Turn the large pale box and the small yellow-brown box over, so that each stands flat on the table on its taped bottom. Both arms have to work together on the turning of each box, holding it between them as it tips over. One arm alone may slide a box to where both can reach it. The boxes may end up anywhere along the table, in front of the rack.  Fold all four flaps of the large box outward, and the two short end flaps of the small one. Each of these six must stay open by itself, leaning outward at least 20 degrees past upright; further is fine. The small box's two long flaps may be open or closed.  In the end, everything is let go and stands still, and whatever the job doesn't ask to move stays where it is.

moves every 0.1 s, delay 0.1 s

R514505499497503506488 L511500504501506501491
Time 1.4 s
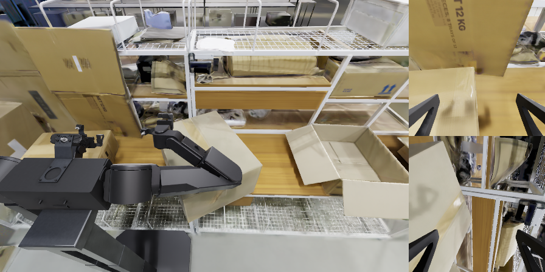C545 R456643415503538592501408538099e526648344 L337683439502537593600501497099e322709330

R530510499494507511488 L522500508502512503491
R533512498494508506493 L518502507501510503494
R534510501494509506488 L516502508501509503490
R534511501494509511487e514469462 L522501509502512503490
R534511500494508506493e512468467 L518502508501510502495
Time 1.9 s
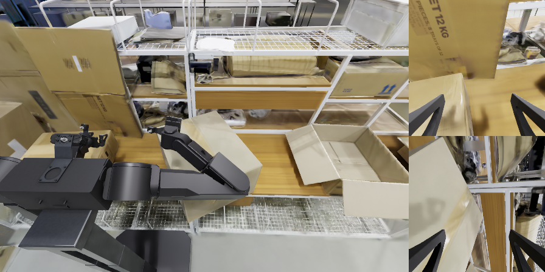C545 R464646414501544590520412543077e529643333 L345683441516533593598505482082e319708332

R535512499493508505488 L516502509501509503490
R534511500494509512488 L522503510501512504490
R534512499493508505493 L519503508500510503494
R534510498494508505488 L516502509501510503491
R534510497494509511488 L522502509502513503491
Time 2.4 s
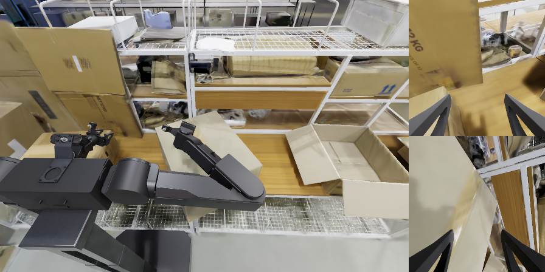C545 R478651413502552585541422547055e533629316 L356682445532530590592510463065e315706339

R531513496493507506493 L516503508501509503494
R532505497497509509489e493541473 L516504508500509503491
R530510489495509513489e489549468 L523505509501513504491
R526510492497509511494 L517503509501509503495
R525512488496508509491 L514504509500508503491
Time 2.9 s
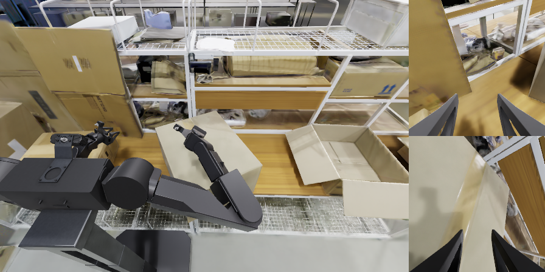C545 R490657408502561579556434550036e530638304 L366682448546528584584516448050e313703345

R524512480495507510490 L521505508501511503491
R524513481496509510494 L518504509501510503495
R521513479495508510492 L516504509500508503492
R518512473495507510492 L517507508500509503492
R521515470495509510500 L520506509501510503495
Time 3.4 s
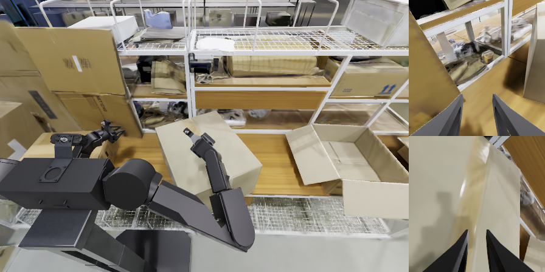C545 R498662396499568574571449548017e522650290 L377682452559527576573522435032e311700354

R516516468495508510495 L519506510501510503492
R514513467496507508495e476518466 L519508510501510504492
R512514464496506508500e473517464 L519508511501510504495
R511513464497506508500 L519509511500510504494
R511513464496507507500 L520511511500509504494
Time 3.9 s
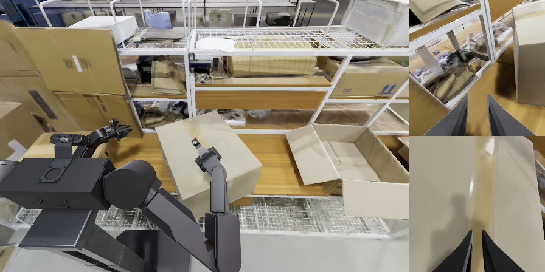C545 R502669379495572569582463545012e510658274 L388683455572527564558527423022e312696365

R510513463496507507500 L521511511501509504500
R508513463496506507500 L524512511501510504494
R509513462496506507500 L526511512501510504494
R509512463496506507500 L529510512500509503500
R510514463496507507494 L532510510500510502500
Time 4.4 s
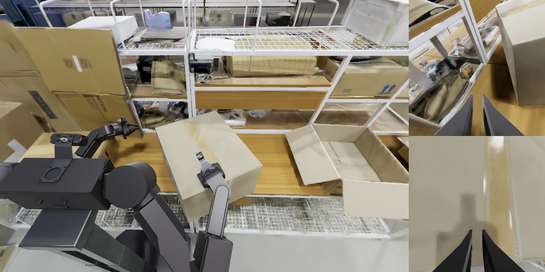C545 R503675362491575565588476540012e497658259 L398687460580529553543534416012e314689376

R509516463496506507494 L533512510500511503500
R509516464496506507500 L530513512500510504500
R509522470496506505500 L532513513501510503495
R508525476498505504500 L532513511501510503495
R507525481498504503500 L529513509499509504500
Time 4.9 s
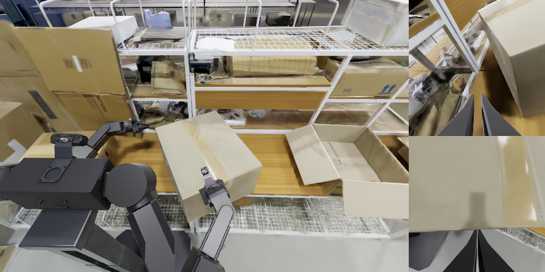C545 R504683347488577563592485536001e485658249 L413691465588529538526539412004e321682388

R506516489499503503500 L518510506499505503500
R504513497 L514508506500504502495
R503514499 L515509503500505502495
R502515500 L517507504499505502500
R503512500 L517504503500505502500
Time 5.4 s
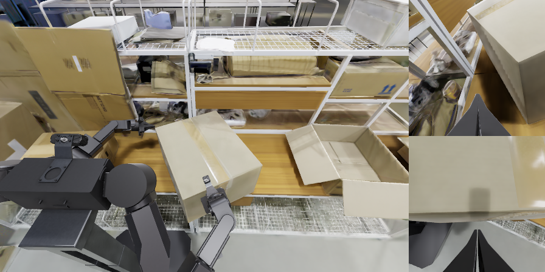C545 R505689343488578561593487535001e479661248 L419693467590531531518540410000e327675395

R503510500 L513505503500503502500
R503509500 L510506502500503502500
R502509500 L511506501500503502500
R502509500 L511504502500503502500
R502509500 L512503501500503501500
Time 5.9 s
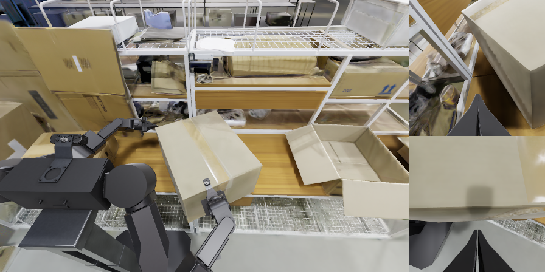C545 R505693343488578562593487535001e477664249 L423695469591532527512541410000e330671399

R503506501 L509503500
R502504501 L506503499
R502502501 L505502498
R502502501 L505502498
R502502501 L505501498
R502502501 L505502498
R501502501 L504501499
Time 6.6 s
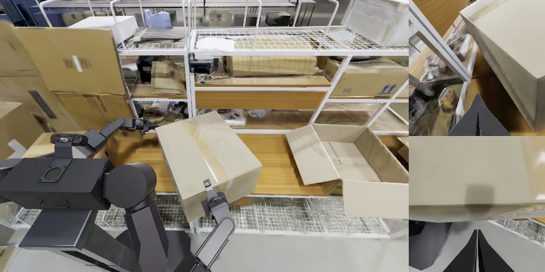C545 R505695343488577562593487534001e476666249 L425695469591533525510541409000e333669400

L502501500
hold
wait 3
R498500505 L503500494
R496500509 L506500489
R493499513 L509497484
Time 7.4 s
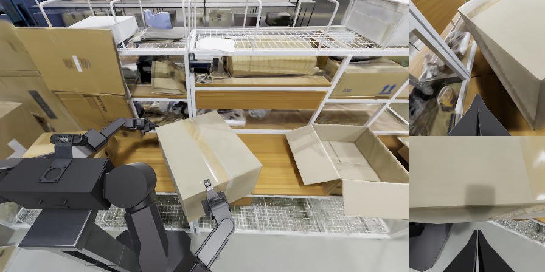C545 R505696344488577562594489533001e476667250 L426696468590536526509542410000e333670400

R492498514 L510497481500501497500
R491497515 L509497482500501497500
R491496515 L508495483500500497500
R494495511 L495494479498499497500
R498494507500497499500 L483494473496499498500
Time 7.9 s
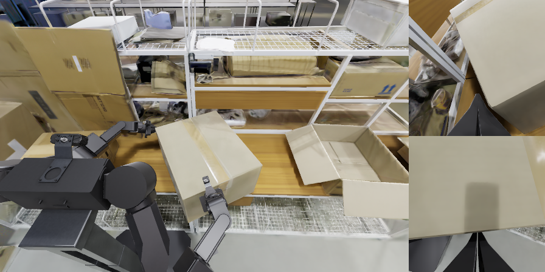C545 R503697348488578562594490531001e477670252 L429697462589537526510541409000e332675396

R499494507501497501500 L476494467496500498500
R499495506501496501500 L476493465496500498500
R498495505501497501500 L485493475498501498500
R498495505501497501500 L485493474498501498500
R498495506501496502500 L481493470496500499500
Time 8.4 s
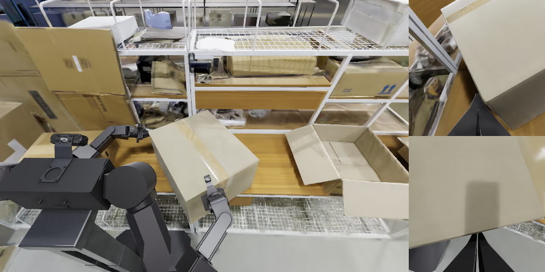C545 R505697349488578562595491531001e479669253 L418697451587541526513532406000e322685385

R498495506501496501500 L483494469498501498500
R498496506501496501500 L484493469498501499500
R497496507501497502500 L482494466496500499500
R497496507500497502500 L483493466498500499500
R496496509501496502500 L483493466497500499500
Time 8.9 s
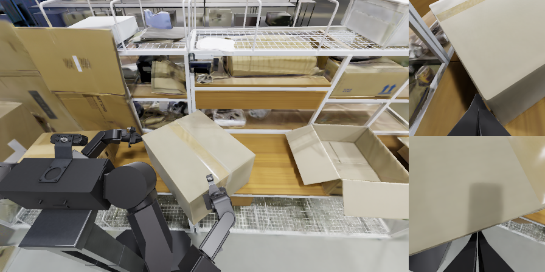C545 R506697350485577562595494531001e482668254 L407698439586544525516524404000e315690375

R496496510501496502500 L482493464496500499500
R496496510501496502500 L483494465497501499500
R495495512501496502500 L483494463497501500500
R494495514502496502500 L481495462496500500500
R494495514502495501500 L484495464497501499500
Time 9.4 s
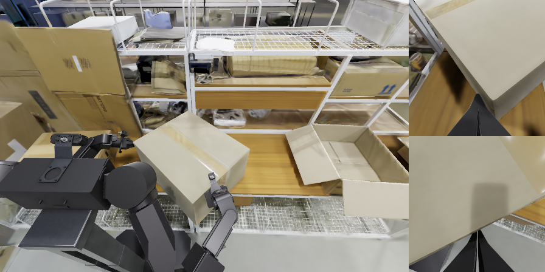C545 R508698353482577561595497531001e485668256 L397697427584549524519515403000e306693364

R493494515502495502500 L485495463496501500500
R493494516502496503500 L483495461495500500500
R493494514502496502500 L488495465497501500500
R491494514502495501500 L490495466497501500500
R491494514502496501500 L491494468496501500500
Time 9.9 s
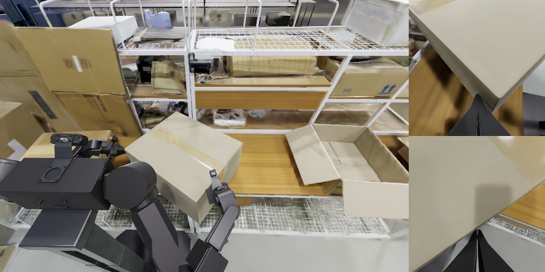C545 R508698357480576562595499532001e489668259 L389697416581553523523507403000e297693354

R491494515502496502500 L492495468497502499500
R496494508502495501500 L491495481500503499500
R502494501502495500500 L491495491500503498500
R506494498501497500500 L490495497
R505494498 L491496500
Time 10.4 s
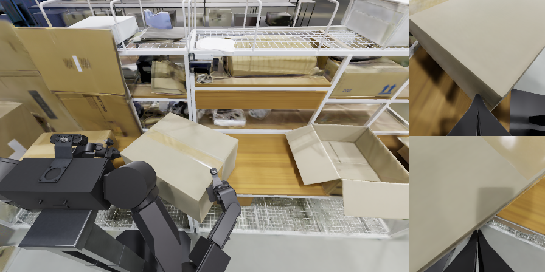C545 R508697359476574562594501535001e491668260 L385697409583553519520504402000e293692349

R506495498 L489499502
R508496496 L487499504
R510497494 L485500506
R510497494 L484499507
R510498494 L485499506
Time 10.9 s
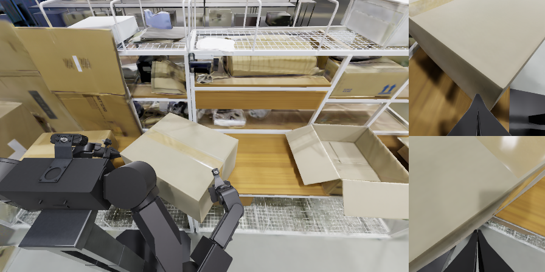C545 R510697358476574563594500535001e492667260 L383696410583552518519503402000e291691349

R508497495 L486499506
R506497496 L489499504
R503497497 L491498503
R502497498 L492498502
R502497498 L492498502
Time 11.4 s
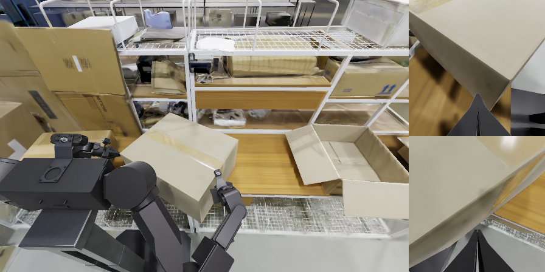C545 R512697357476574563594501535001e492666260 L382697411583553518519503402000e290690350

R502497498 L492498502
R502497499 L494499502
L497499501
hold
hold
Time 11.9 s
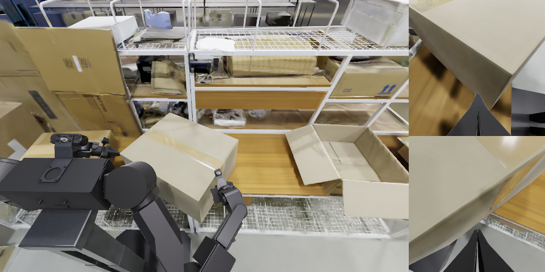C545 R513696356476575562593500536001e493665260 L380696411583553519520504402000e289689349

hold
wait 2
R502487496500501501500 L485497503499499501500
R505474493500502502500 L471494506497498502500
R507468490498502500500 L460495511497497504500
R501477495 L474498509498498503500
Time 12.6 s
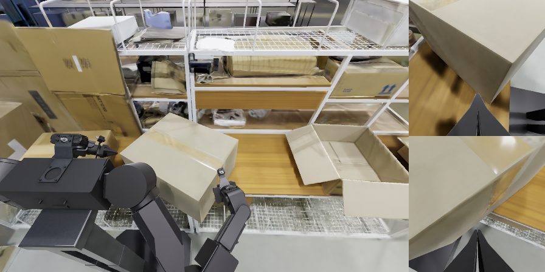C545 R515688354475574563595504532001e495658257 L371693413582554518521501402000e283684349

R501479496499501499506 L476498507498498503500
R503473496499503502506 L473495506497499502500
R506468493498503502505 L461495510497497504500
R503479496 L472498510498497503500
R506491501498504502514 L476504510495497504514
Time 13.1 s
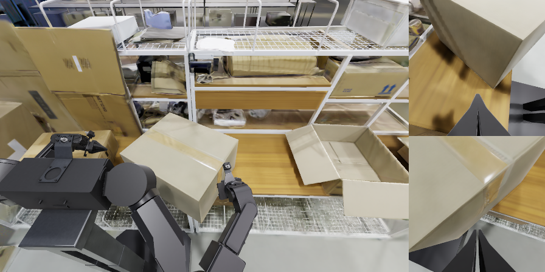C545 R518676351476574563596508527002e498647254 L357691418579558519525498403000e275675350

R510496505497508506514 L474506512491497504507
R510497505497507506508 L470507514491496506506
R514509507496509508516 L483520515488494508506
R518519510495512510516 L501530515484494508509
R517528513495512510524 L516534513484495507516
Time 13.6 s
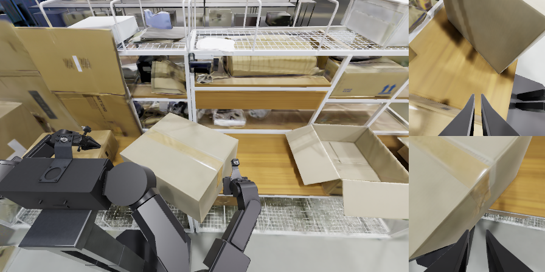C545 R525678353477575562597522510029e501644256 L346696425570570515535484408012e273670354

R514531515497511510516 L526534513486496505512
R509526513498508507509 L525527507489499504507
R506529509498507505510 L522526508490498504512
R503533508499506505509 L520527510489496505511
R501536508498506506506 L524529509489497505507e518502526
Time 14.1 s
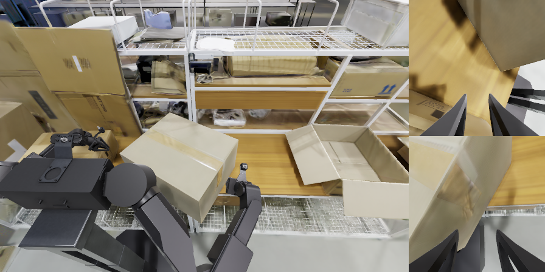C545 R529690358477575562594533496050e505648260 L352706431563578507544472415030e280673363

R500538505498506505500 L528530508489498505511e519500528
R496539504499504503500 L524530508488498507511
R494539502500504504500 L527529509488497505506
R492540500500504504500e486530504 L532530507489498505510
R492540500500504503500e486530505 L531530508489497506510e529500529
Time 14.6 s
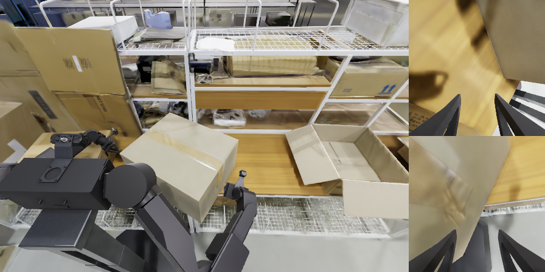C545 R529709359477576560592537488053e504656264 L363720436554584495555461426047e291674376

R491539502501504504500 L532529508489497506506e530497531
R491539500500502503500 L533527506490499506505
R491539501500503503500 L538526504490498504505
R489539501500503503500 L541527502491499504500
R490527501500502503500 L528519501494500503500e526497519
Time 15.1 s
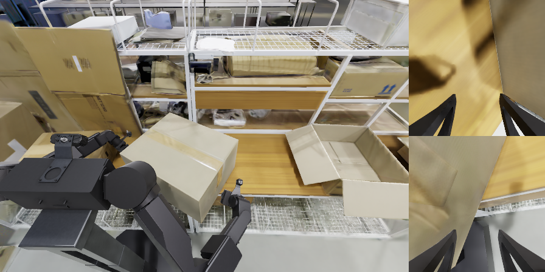C545 R527724359478576562591539485053e500665267 L375731440548587486563455436056e304675386

R492526502500502503500 L527516501495500503500e525495518
R492528503 L525517502496500504500
R490531503500502503500 L532519500496500503500
R490527501499502503500 L535516496496502502500
R493517503 L521510497498501502500
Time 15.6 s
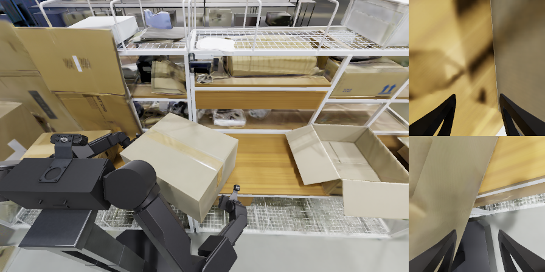C545 R524737358477576561590541482053e498671270 L388739441545587479566452442056e316674393

R494514505 L510511499
R494514505 L507514497e510495507
R494516504 L508516496498502502500e512495508
R493514504 L508512496499503502500
R494513504 L510510497
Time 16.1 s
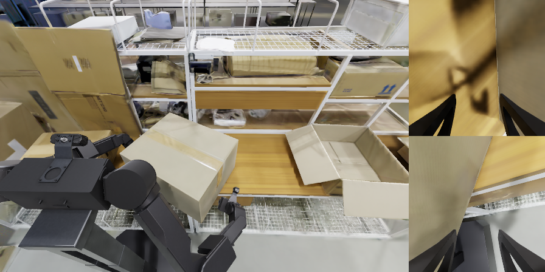C545 R525742359477576561590541482053e498673271 L388743442544588480568453443056e321673395

R493512504 L510510495
R493512504 L510511494
R493511504 L511512494499502501500
R493509505 L510510494
R493506505 L509507494499502502500
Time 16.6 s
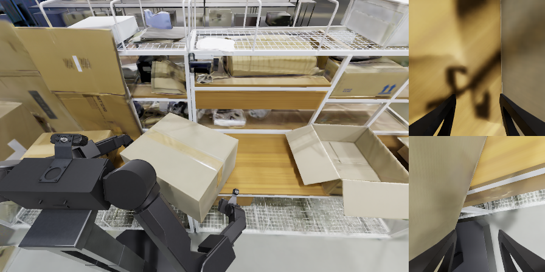C545 R525745358477576561589541482053e498674273 L389746443544587480568453444056e323674395

R493505505 L509504494499503501500
R493504505 L510503494500503501500
R493504505 L510502495
R493504505 L510501495
R494503504 L509501496
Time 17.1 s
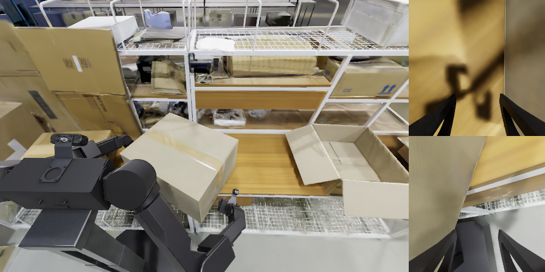C545 R524746359477575561589542482053e497675273 L390747442543588479568453443056e324674396

R497502502 L505501497
L502501498
hold
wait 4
R495500503 L505499497
R490500506 L511499494
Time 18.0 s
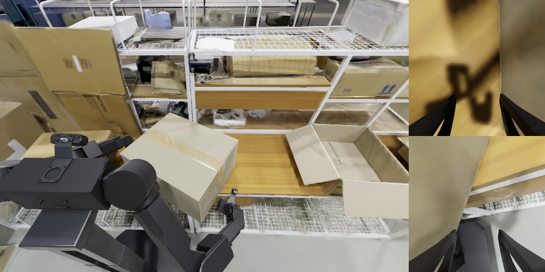C545 R523747360477575561589542482053e496676273 L391747442542588479568454443056e326674396

R486498508 L514499492
R486495511 L514501490
R489494510 L513502490
R493495507 L509501493
R493496506 L508501494
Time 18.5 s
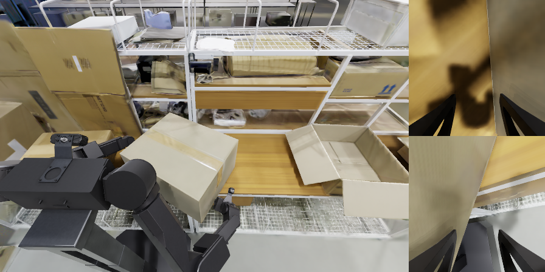C545 R518747362477575562589542482053e494678273 L396747439542588479568454442056e326675395

R493497506 L508501494
R491496508 L509502492
R491495508 L511501492
R493495506 L509501493
R493495506 L509501493
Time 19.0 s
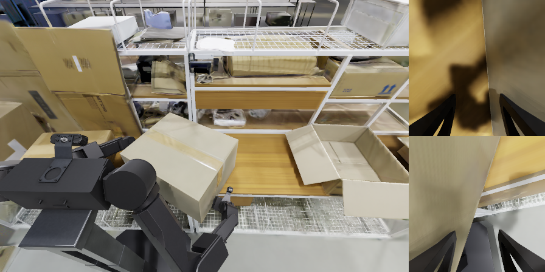C545 R517748363478576561589542480053e493679273 L397746439541589480569455443056e327676395

R493495506 L508502493
R493495506 L508502493
R493495506 L508501493
R493495505 L508502493
R493495505 L508501493
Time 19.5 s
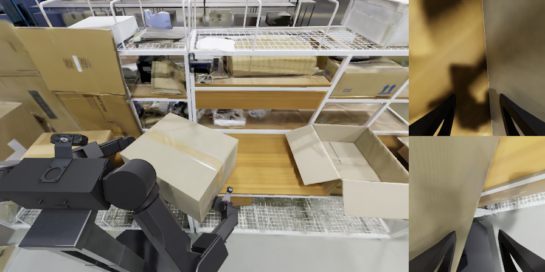C545 R517748363478577561589541480053e493679273 L397746439541589480569455443056e325676394

R493496505 L508501493
R493496505 L508501493
R493496505 L508502493
R493496505 L508501493
R493496505 L508502493
R493496505 L508502493
R493496505 L508502493
R494496505 L507502493
R495496504 L507502494
R496484505504498500500 L506490492501501496500
R496473507506498499500 L505479491503500493500
R497463508508497498500 L505469490505500490500
R496460509509496497500 L507463494506500489500
R498458508509496497500 L509456495507500488500
R498455508509496497500 L508454493507500488500
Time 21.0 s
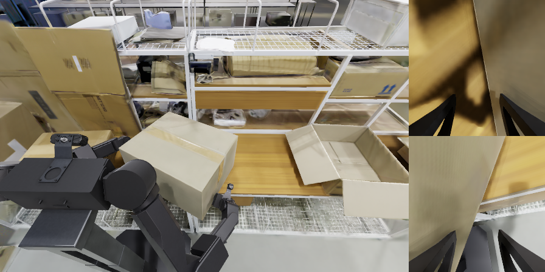C545 R518738364479573565590540483053e492677270 L395739436548587486568453443056e317677390

R497450509509495496500 L507450490508501487500
R498445510510495496500 L506447489509500487500
R497442510511494496500 L506444489510500486500
R498441510511494495500 L507442488510501486500
R498442510510493494500 L506443488510500487500
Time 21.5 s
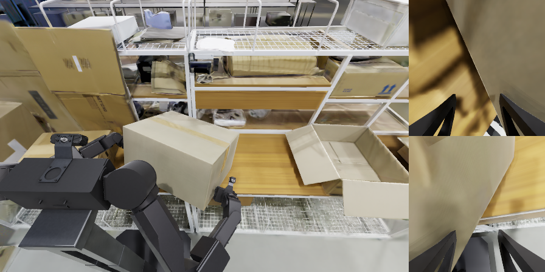C545 R519717367481564575592539490053e492672265 L395719434562578499562450440055e305678384

R496443510510494495500 L505443488511500487500
R496444510510494495500 L504443487511501487500
R495445509509493495500 L504443487510501488500e490505486
R494445508509493495500 L504443487510500488500e493506487
R494445508509493495500e509489500 L505443487512500488500
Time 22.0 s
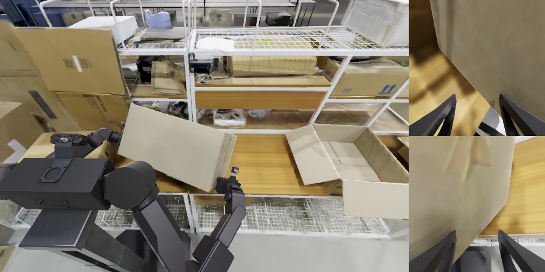C545 R521691370482551584594534500053e494667262 L394694431576563514555448435055e297679377

R493445508509493495500e508491501 L503442486513501488500
R492444510510493495500 L501443485512500489500
R491444509509493495504 L501443485511500489500
R491446508509494495505 L501443485512501489500
R490453506507494495500 L501449485511501490500
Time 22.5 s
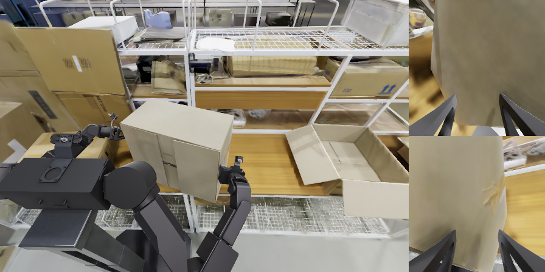C545 R523669372481539590595530507054e497665263 L393670428584546527550451429055e294679374

R488457506507493495500 L501456485509501492500e501503498
R487461505506493495500 L500461485508501493500e502503498
R487464504505494496500 L501462485509501493500
R489476503503495496500 L504473488507502495500
R488486503501495496500e506496503 L505483491504502497500
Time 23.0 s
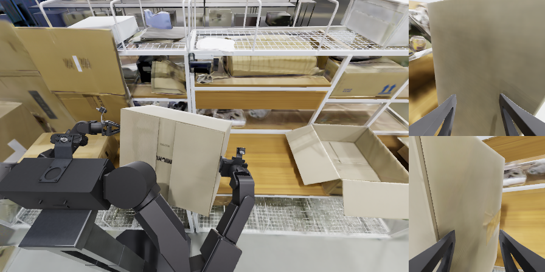C545 R523655373480531593596526511055e499662263 L392656424587535533547454425055e294680373

R488492503500495497500 L505490494502502498500
R489489504502495498500 L505490494503503498500
R489489504502495498500 L506490494503503498500
R489489505502496498500 L505491494502502498500
R489489505502496498500 L505492494502502498500
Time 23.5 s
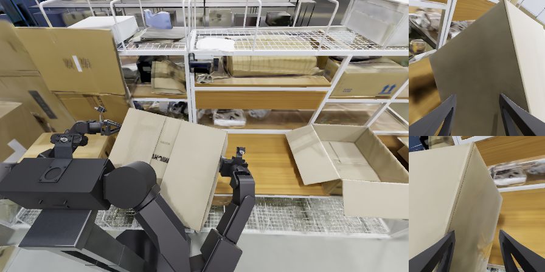C545 R523655372480533592596526512055e499662263 L392656424587535534547454425055e294680372

R489489505502496497500 L506492494502502498500
R489490504502495497500 L505493494502503499500
R489491504502496498500 L505493494502503499500
R489491505501496498500 L505494494501503499500
R489492505501496498500 L505495494
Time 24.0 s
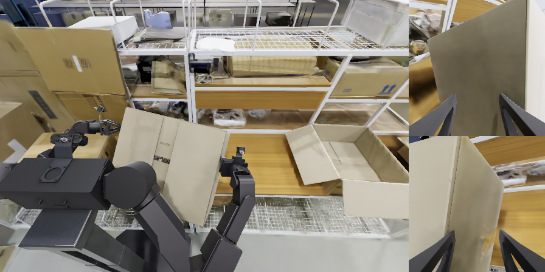C545 R523655372480533592596525512055e499662263 L391655424588535534547454425055e294680372

R489492505501496498500 L505495494
R489492504501496498500 L506495494
R489492504501496498500 L506495494
R489492504501496498500 L506495494
R489492505501495498500 L506495494
R489492504501496498500 L506495494
R489492504501496498500 L506495494
R490497506501496498500 L506499495
R491501507501496498500 L505504497501502499500
R494504521498495499500 L507506509502500500500
R496503535495494500500 L508508520502498501500
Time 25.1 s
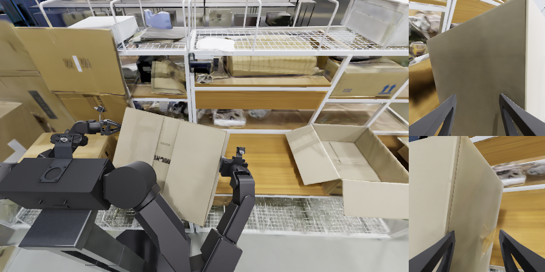C545 R523656374480532593596526512055e502661265 L392655426588533535547456424055e294680373

R496503534495494499500 L509508519
R497506531494494500500 L511508519501500502500
R499509533493495501500 L513509521502499503500
R498508530493495500500e523489528 L512509519501499502500
R497510529494495500500e520490528 L511511519501499502500
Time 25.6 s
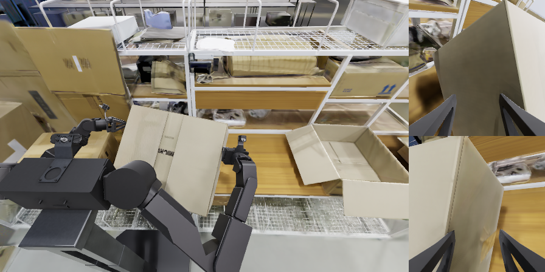C545 R527658390475540588595529513055e513657277 L393659437584534542554460426055e297680376

R499513532493496501500 L512512520502499502500
R499513529492495500500 L513511517
R498513528493495500500 L512514517500500502500
R499515530493496501500 L513515519502499503500
R499511526493496501500 L513514515501499502500e515504507
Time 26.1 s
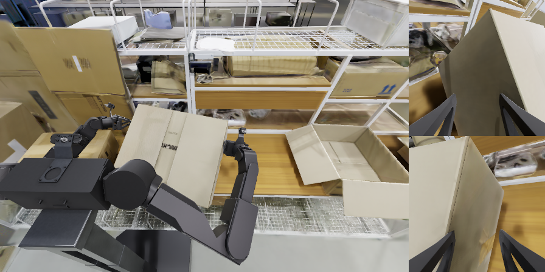C545 R529665402472547583593533513055e521651288 L395664447581535548558464427055e300680379

R500509526494496501500 L513514514501499502500e515505506
R501511530494496501500e515480536 L514514515502499501500
R500509526495496500500e512482533 L513513513502499500500
R500509525495496500500 L513517511501500501500
R502514526494497501500 L514520511502500502500
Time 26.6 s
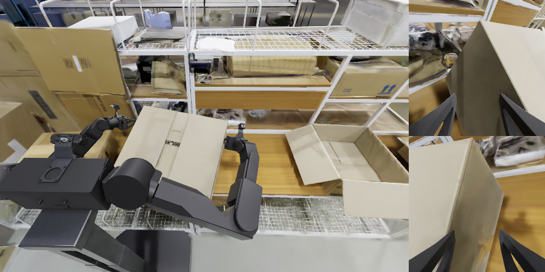C545 R531675415466556576591539512055e529643305 L396671456576535555565470430055e305681381

R502516526493496500500 L515523512502499503500
R503514524494497500500 L516523510501499502500
R503516522494498501500 L516523507501500502500
R502516522496498501500 L515523506501500502500
R501521522496499503500 L514525506501499502500
